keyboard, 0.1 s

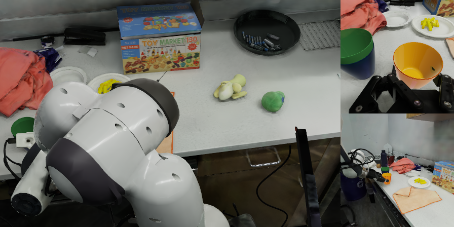R -319 978 707, 0 51 86, 100 -1 1, 69. Camera 1015, 0 76 65, 100 0 0

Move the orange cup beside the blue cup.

> x39
